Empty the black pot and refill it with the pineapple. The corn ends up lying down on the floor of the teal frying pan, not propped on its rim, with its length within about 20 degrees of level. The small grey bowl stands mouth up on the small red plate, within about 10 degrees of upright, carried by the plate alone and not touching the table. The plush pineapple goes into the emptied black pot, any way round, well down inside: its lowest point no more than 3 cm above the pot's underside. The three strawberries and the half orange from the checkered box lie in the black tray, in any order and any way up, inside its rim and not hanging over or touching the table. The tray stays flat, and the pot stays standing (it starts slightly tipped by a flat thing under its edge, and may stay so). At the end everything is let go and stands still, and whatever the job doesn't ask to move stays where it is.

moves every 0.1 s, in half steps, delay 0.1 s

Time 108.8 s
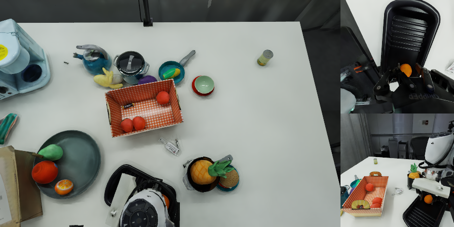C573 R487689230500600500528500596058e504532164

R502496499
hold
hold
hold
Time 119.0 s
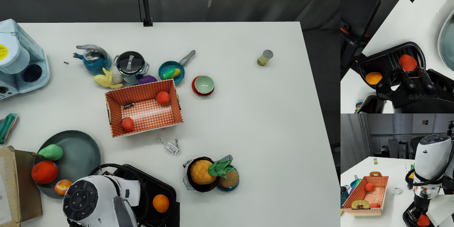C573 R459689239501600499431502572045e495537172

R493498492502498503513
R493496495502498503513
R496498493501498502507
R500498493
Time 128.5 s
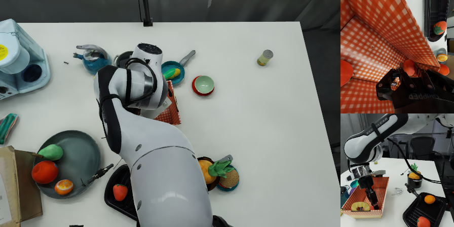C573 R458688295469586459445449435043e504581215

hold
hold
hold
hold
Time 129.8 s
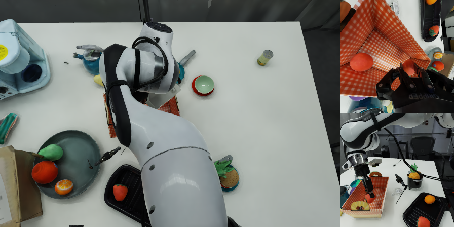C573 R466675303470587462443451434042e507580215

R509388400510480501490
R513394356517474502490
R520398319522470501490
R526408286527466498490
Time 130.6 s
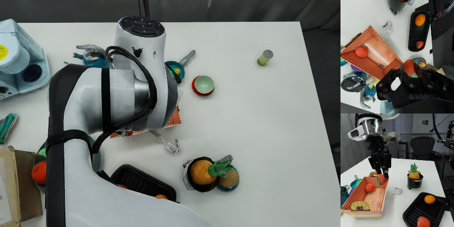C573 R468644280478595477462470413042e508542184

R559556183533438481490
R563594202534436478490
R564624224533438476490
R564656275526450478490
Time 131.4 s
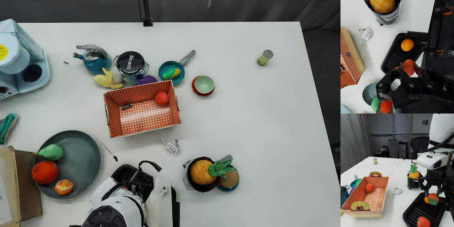C573 R476670227501600498506498400042e506529145

R513602486
R510584490
R510568490
R511542491
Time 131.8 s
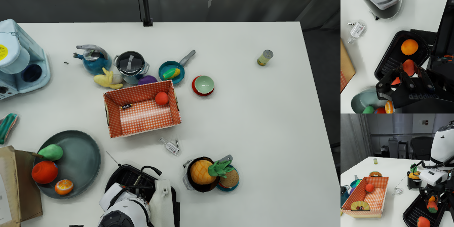C573 R477684226501600499510499401042e505530157

R510520494
R510504497503504501514
R511496498503504501514
R510494497504504500514
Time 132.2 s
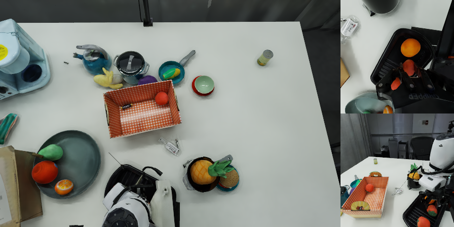C573 R477689225501600499510498401045e505532164

R511494496504504500507
R512496493
R513496490
R510496490
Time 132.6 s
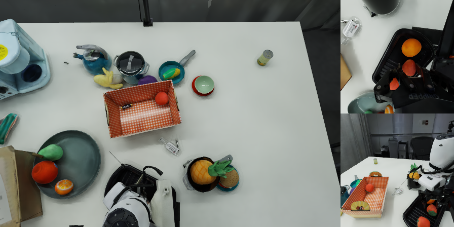C573 R477689226500600500509500400056e505532164

R509494492
R504492495
R503494498
R500496500
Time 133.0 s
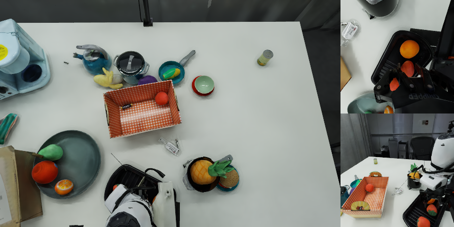C573 R478689225500600500508500400056e505532163

hold
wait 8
R497476499
R497448499
R498404504497502499500
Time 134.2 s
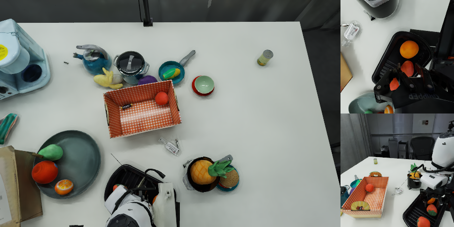C573 R478688225501600501508501400055e505531160

R499364505499504498500
R500338535502520496500
R499328558504536495500
R502358598508562493500
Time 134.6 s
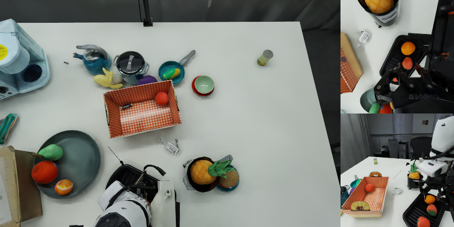C573 R479672229503600501502501400055e505529147

R505394631508580491500
R512444660508592491510
R511484679508598491510
R507520688508600493507
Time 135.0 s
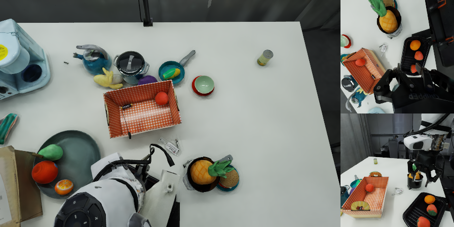C573 R480654247510599509464512407062e505529144

R501542693510600497500
R501558696512600497500
R501564696515600498500
R504570697520604498500
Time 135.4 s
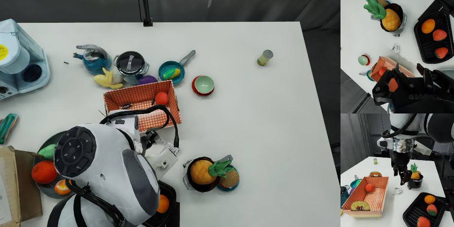C573 R482656273518598512424522438066e507534167

R504572694525610495500
R502572686529616495500
R501570680534618494500
R499560649532600495500
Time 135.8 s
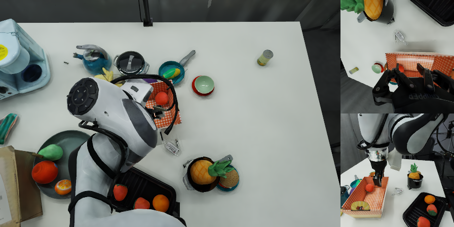C573 R484664299525596515404527492066e506546190

R500550620525580495500
R502534575516550495500
R503520545506528494500
R506510522500512496500
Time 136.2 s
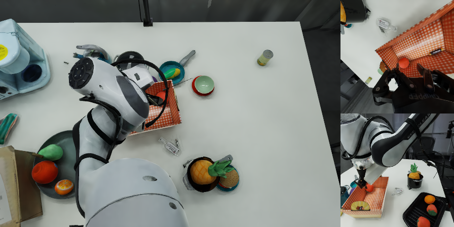C573 R483670315531593517409525533066e501558201

R506506510497506495500
R506506503495502496500
R505508501495502496500
R503510501
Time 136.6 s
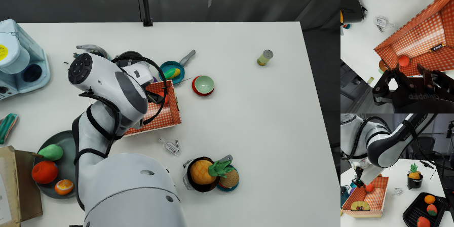C573 R484670317533593517410525537066e500560203

R500510500
R499508498
R499504498
hold
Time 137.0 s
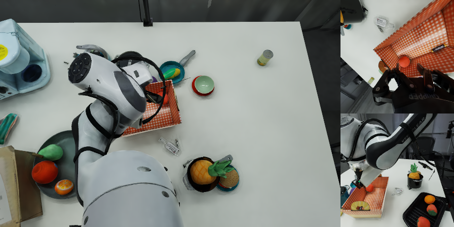C573 R484671317534593515411527537066e499561204

hold
R499496498
R498498497
R498498497
R500498496
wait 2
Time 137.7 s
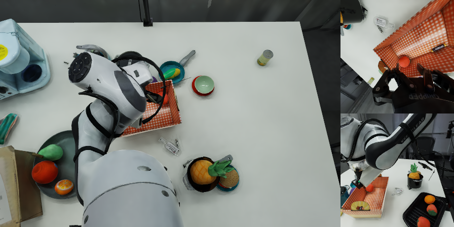C573 R484671317534593515411527537066e499562204

hold
R505512501500498496500
R508526507500500488500
R517546509501500490500
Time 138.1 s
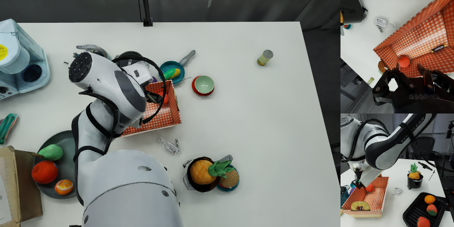C573 R484672317534593515411527536066e499562204

R521564516502500492500
R525570523503500494500
R527570531506498494500
R525568534510498497500
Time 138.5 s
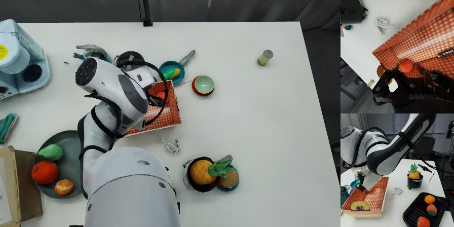C573 R487679316537592512412531536066e498565206

R523568535511498498500
R516558532509498499500
R513548530509500499500
R505532529509500499500
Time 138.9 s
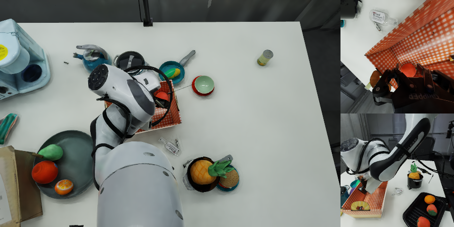C573 R491687317538592512412532535066e498569209

R502520527509500499500
R501514525509500499500
R500510523509498499500
R500510521509498499500
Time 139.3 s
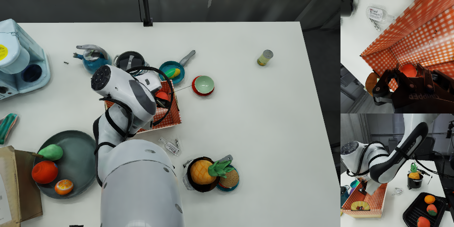C573 R491689318538592512412532536066e498572210

R502512520509498499500
R500510516507500500460
R499508510505500501460
R499502505503500501460
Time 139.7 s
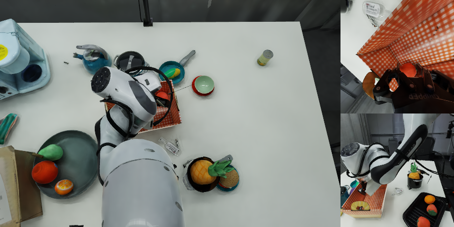C573 R492690320539591515412532536057e498572210

R498498504501500502460
R499498503501500502460
R498500501501500502460
R498500501501500502460
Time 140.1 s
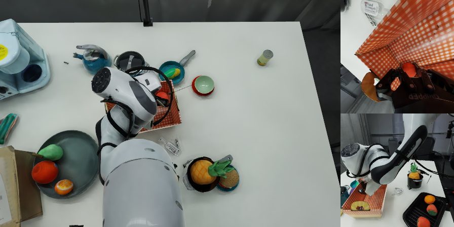C573 R492690320539591515412532536045e498573211

hold
hold
hold
hold
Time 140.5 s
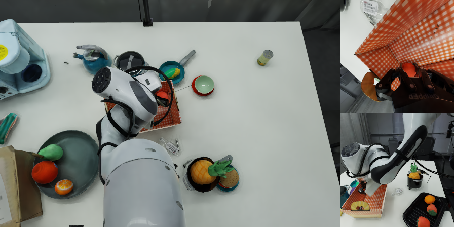C573 R492690321539591516412531536045e498573211

hold
hold
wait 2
R490480494
R481458490
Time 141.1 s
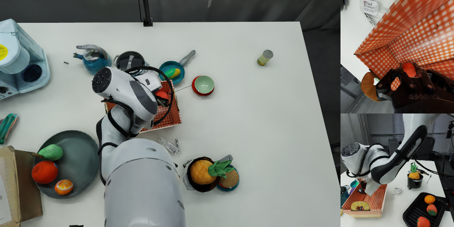C573 R491690321538591516412531536044e498572211

R470428485
R465402479
R471390470496504498490
R477388460495506499490
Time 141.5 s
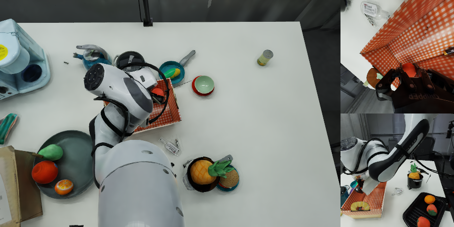C573 R487683322537591518411528536044e498569209

R473380430491522505490
R469374400488538512490
R464384359487558517490
R460396329483570519490
